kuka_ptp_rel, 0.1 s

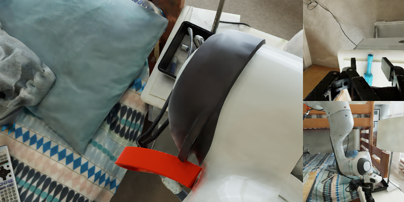R joints -12 41 -3 -121 -60 158 52, 514 -155 221, 0 -36 -93, 14 93 -35, 46. Camera 135 13 1123, 38 15 -91, 36 -93 0

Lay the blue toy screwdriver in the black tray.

PTP_REL {A1 -4.05, A2 0.85, A3 3.42, A4 2.07, A5 4.51, A6 -1.14, A7 -5.69}
GRIP(46.0)
